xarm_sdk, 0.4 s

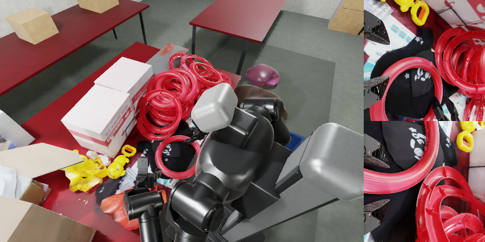R 362 -197 35, 66 31 -69, 42 -91 0, 59. L 336 132 154, 41 -58 -70, -82 -58 0, 58. Camera -45 357 1104, 38 -49 -79, -79 -61 0
right.set_servo_cartesian([362.1, -196.9, 35.3, -179.8, -46.3, 24.7])
right.set_gripper_position(542)
left.set_servo_cartesian([335.8, 132.0, 154.3, -180.0, -45.4, -54.8])
left.set_gripper_position(531)

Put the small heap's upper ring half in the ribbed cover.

right.set_servo_cartesian([361.0, -214.3, 94.2, -179.9, -46.4, 22.4])
right.set_gripper_position(548)
left.set_servo_cartesian([335.9, 132.0, 154.2, -179.9, -45.4, -54.9])
left.set_gripper_position(543)
